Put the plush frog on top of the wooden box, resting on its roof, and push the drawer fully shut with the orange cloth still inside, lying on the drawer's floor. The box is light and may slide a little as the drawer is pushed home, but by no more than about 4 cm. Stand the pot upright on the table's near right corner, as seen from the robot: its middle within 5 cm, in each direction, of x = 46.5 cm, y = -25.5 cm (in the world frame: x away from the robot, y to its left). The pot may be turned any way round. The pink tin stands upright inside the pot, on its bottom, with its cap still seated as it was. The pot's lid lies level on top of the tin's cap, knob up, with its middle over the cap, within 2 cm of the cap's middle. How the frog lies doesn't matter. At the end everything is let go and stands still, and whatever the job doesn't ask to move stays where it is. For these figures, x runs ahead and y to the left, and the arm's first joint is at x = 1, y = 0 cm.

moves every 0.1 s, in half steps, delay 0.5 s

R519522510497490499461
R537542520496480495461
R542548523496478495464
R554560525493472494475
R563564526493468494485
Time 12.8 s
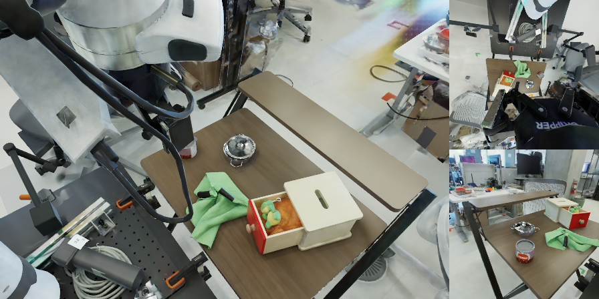C549 R475581328493596529430475567088e368529270

R568568528493466492495
R554552519495474493500
R556552518493472494500
R558552519495470493500
R567558525495466491500
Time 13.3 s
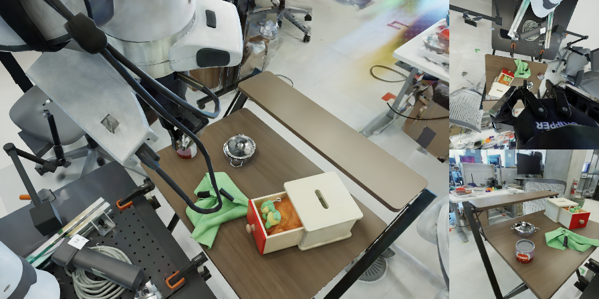C549 R480588332492596526423477560051e373526272

R556544518495474493500
R560548519493472492500
R565550521493470492500
R571558525492466490500
R557544517493474494500
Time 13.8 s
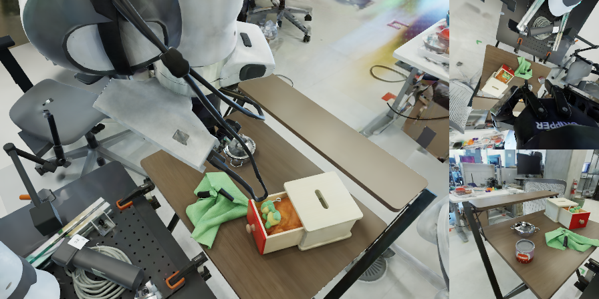C549 R488599337491597522413481546049e384522276

R560550519493472494500
R563552522493470494500
R572560527495466491500
R558546524495474493500
R558552526496474495500
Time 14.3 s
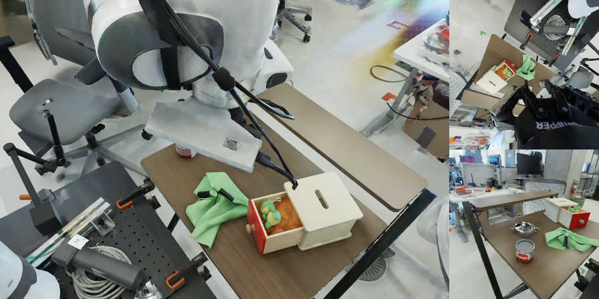C549 R496610341491598518406486531049e394520283

R560556529496472495500
R567564531497468492500
R556548524498474494500
R556554524496474495500
R559558527497470492500
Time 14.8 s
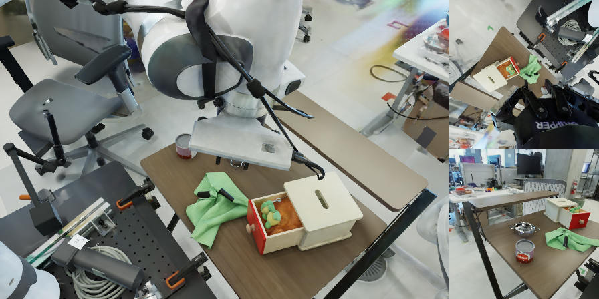C549 R504621345492599512402490515049e404519293

R564568530497468492500
R553552523498474494500
R553558523496474495500
R556562524495472493500
R560572529497468492500
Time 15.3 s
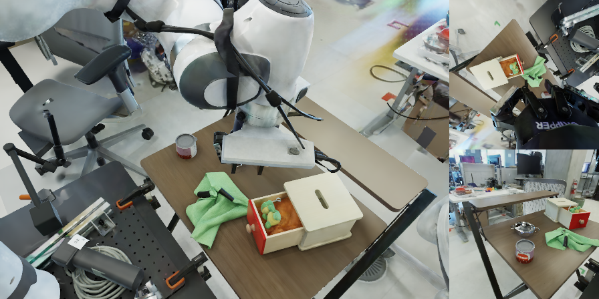C549 R512631349493599507400493499049e413520304

R548556525498474494500
R544562522498474494500
R541560519497474492500
R540558517498474494500
R538554516498478494500
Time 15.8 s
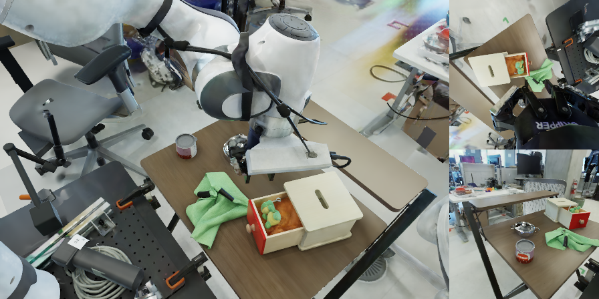C549 R519643352495600504402496482049e421523315

R533540514501482496500
R529534511503488497500
R524526508503492497500
R522522507503494497500
R520520508
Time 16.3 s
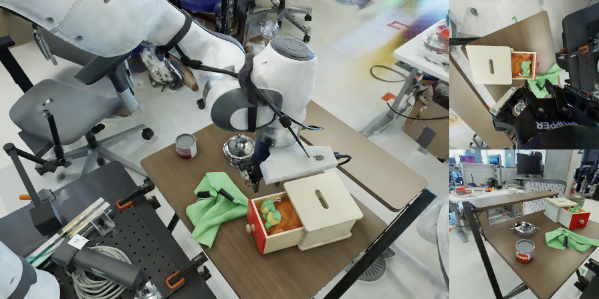C549 R524655355498600499406498467049e428528324

R518518508
R518518508
R517518506
R517514506
R517508506
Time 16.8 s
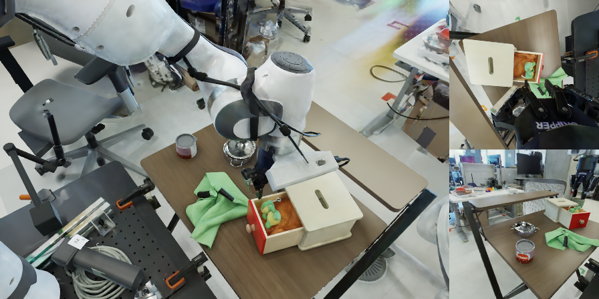C549 R526662356499600498408498461049e432531328

R517504506
R517500506
R515498507
R515498507
R514498508
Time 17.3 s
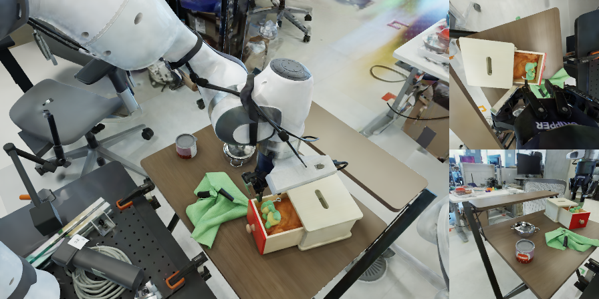C549 R526665356499600498408498461049e433533329

R512498504
R509500501
R504500501
hold
hold
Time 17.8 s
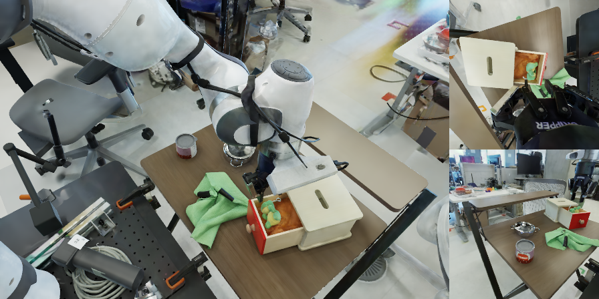C549 R527666356500600498408499460049e434533330

hold
hold
hold
hold
R500520500
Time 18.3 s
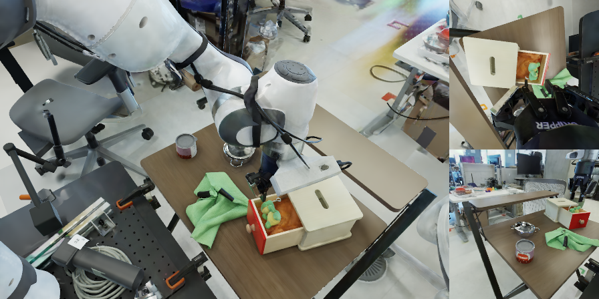C549 R529666357500600500408500460049e435534330

R502536499
R502546499
R501548497
R501542497
R502534499
R503526501
R503520501
R504518501
R504518501
R504518501
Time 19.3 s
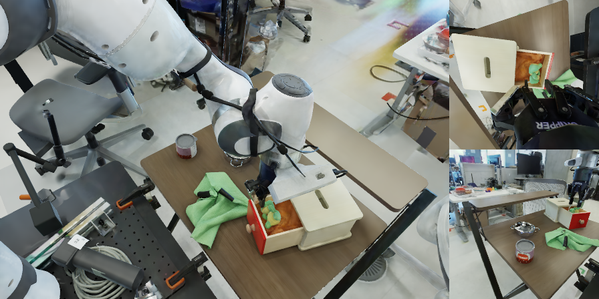C549 R528673357500600499408500460049e437537332

R503512501
R503506501
hold
hold
hold
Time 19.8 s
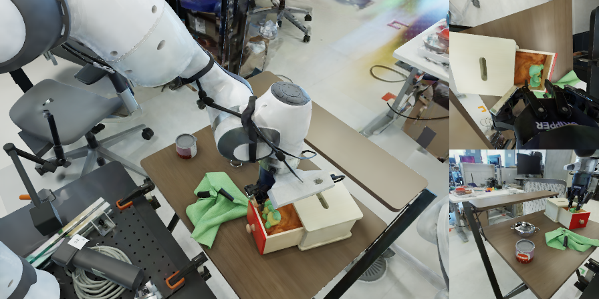C549 R528677357500600499408500460049e439539333

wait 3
R498500501500498500460
R498500501500498500460
R499500498500500500460
R499500498500500500465
R499500498500500500475
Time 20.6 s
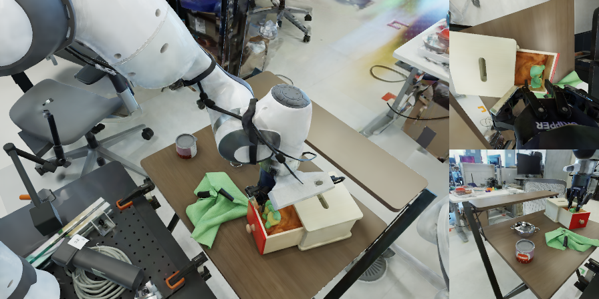C549 R529678357500600500408500460049e440539334

R499500498500500500485
R498500501500500500487
R498500501500500500487
R498500501500500500487
hold
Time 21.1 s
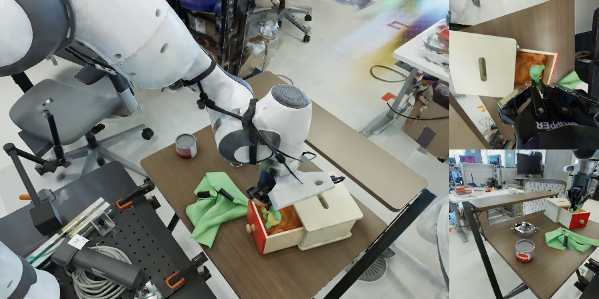C549 R529678357500600500409500459014e440539334

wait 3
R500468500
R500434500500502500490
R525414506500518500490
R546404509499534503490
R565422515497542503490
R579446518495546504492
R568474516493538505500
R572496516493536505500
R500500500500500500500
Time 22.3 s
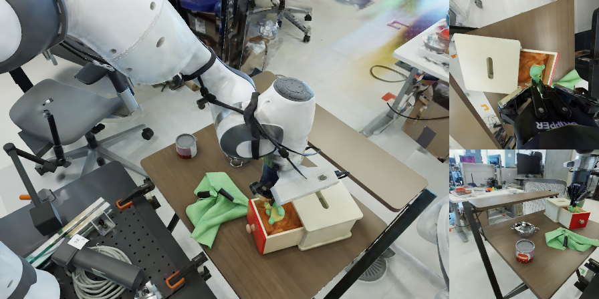C549 R532672358502600502407502463010e439538332

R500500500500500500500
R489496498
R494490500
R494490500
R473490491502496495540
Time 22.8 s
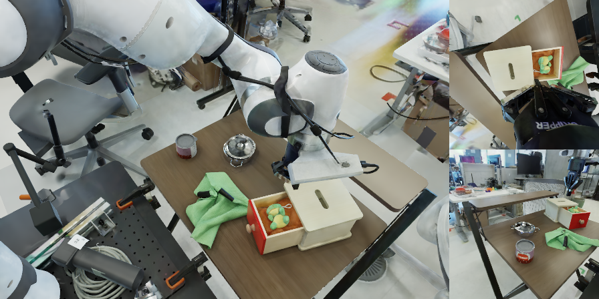C549 R543663361502600502401503484000e441539333

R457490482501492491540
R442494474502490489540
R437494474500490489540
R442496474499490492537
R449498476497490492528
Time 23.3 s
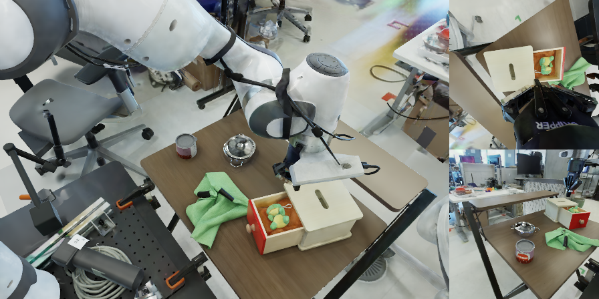C549 R544664361503600502402503483001e441540333

R458498479498490494518
R465500481498492494508
R470500481498492494500
R472500482496492495500
R471500485496492495500
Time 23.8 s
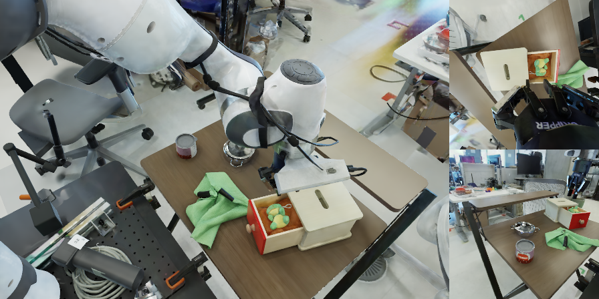C549 R537664358508600504403509479047e436535330

R476500487496492495500
R481498490497494497500
R486496492
R491494493
R493494494
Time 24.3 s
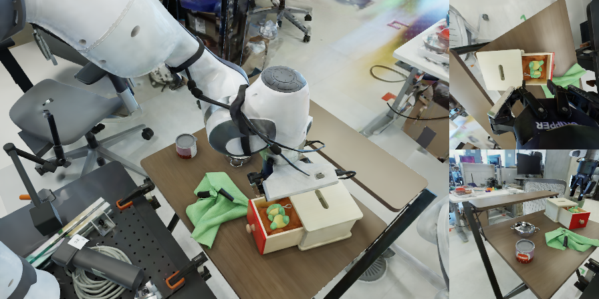C549 R533664356511599505404512476060e433532327

R493496494
R493496494
R496498495
hold
hold
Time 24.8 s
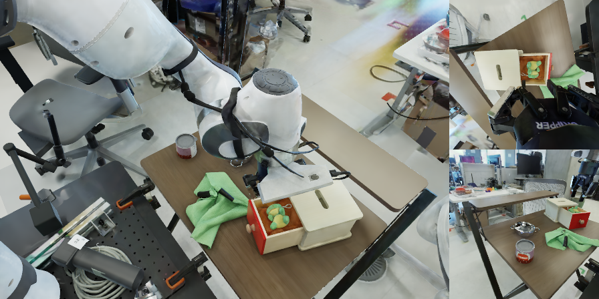C549 R531665355512599505404513475060e432531326

hold
hold
hold
R512522504
R524542508
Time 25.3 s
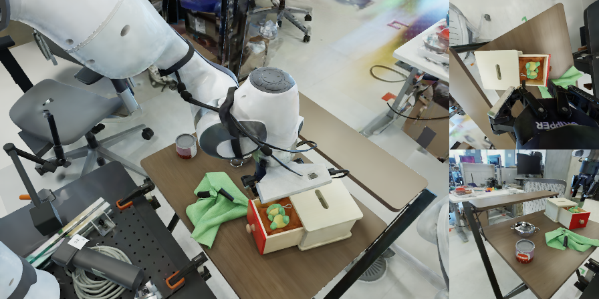C549 R530664354513599504405513473060e431531326

R524564508
R524578508
R524578506
R522562507
R522552507
R521544510
R519540510
R518538508
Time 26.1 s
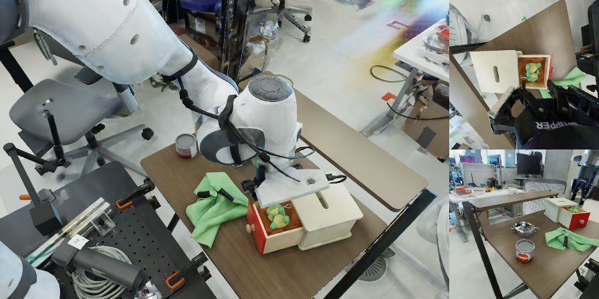C549 R530670354513599503405514473060e434533328

R518534508
R518534508
R518534508
R516534509
R515530507
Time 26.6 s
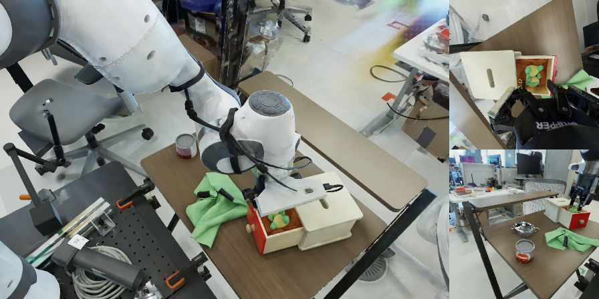C549 R531677354513599503405514473060e438537332

R514526508
R514522508
R514518508
R514516508
R514516508
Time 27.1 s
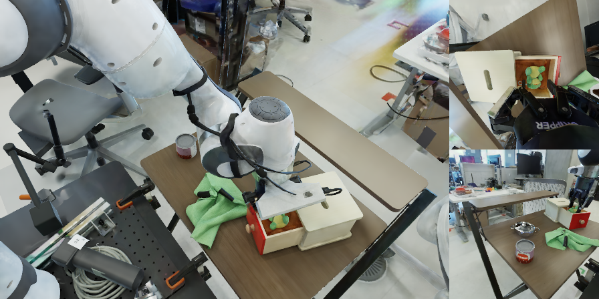C549 R531680354514599503405514473060e440539333

R513516506
R510512503
R505506502
hold
R497498503
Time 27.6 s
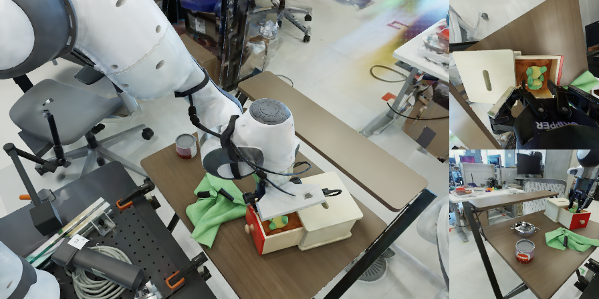C549 R532682355513599503405514473060e441539333

R496496501
R496496499
R496496499
R496496499
R496496499
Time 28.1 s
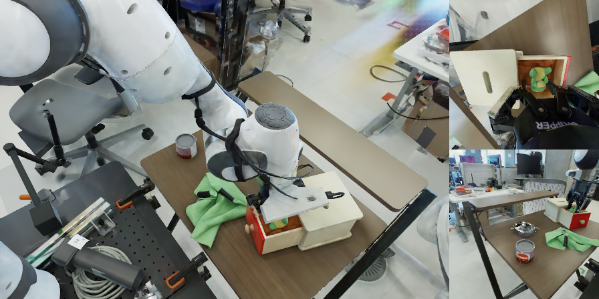C549 R534684355513599504405514473060e443541333

R496496499
R496496499
R496496499
R496496499500500500460
R495496498500500500460
R495496498500500500460
R495498498500500500460
R495500498500500500462
R495500498500500500464
R495500498500500500464
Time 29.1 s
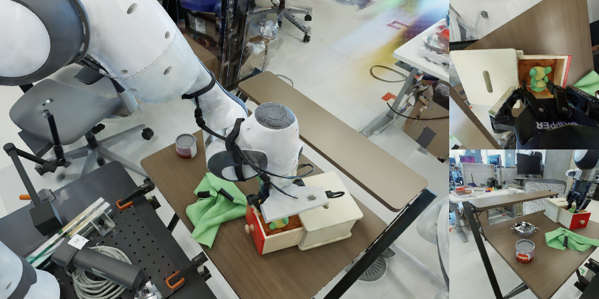C549 R534684355513599504405514473051e443541333

R497500499500500500464
hold
hold
hold
hold
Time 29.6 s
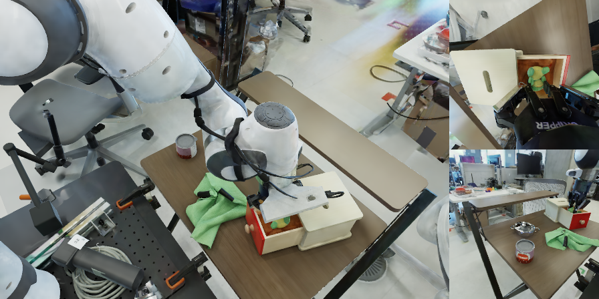C549 R533683355513599504405514473036e442541333

R503468501
R503436501499502498490
R524414506498518501490
R540406511498532501490
R564428517498542501490
R585454522498546501490
R576482517496538501490
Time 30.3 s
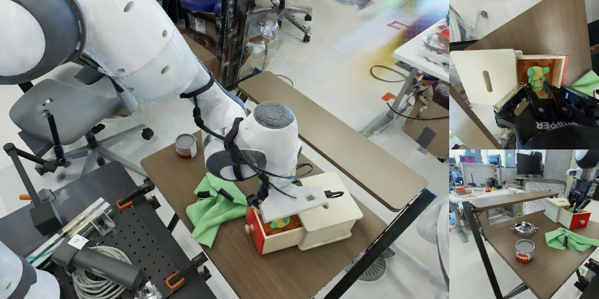C549 R533682355513599504405514473036e442540333

R583502517492536501490
R584516514492534501490
R583520517492532501490
R569520513491524499490
R562522512494522500490
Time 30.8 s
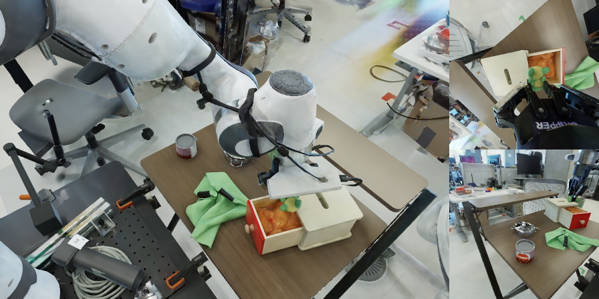C549 R540667358514599505401514492035e438537332

R555524510494520500490
R550524509494518500490
R548524508496516499490
R543522508496516499490
R536526506496514501490
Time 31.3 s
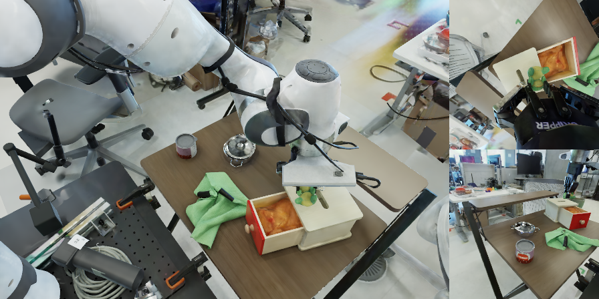C549 R550666361514599501401514509035e442542336

R531528504496512501490
R529532502498512501490
R526528501498510501490
R522524501498508501490
R520518501498506501490
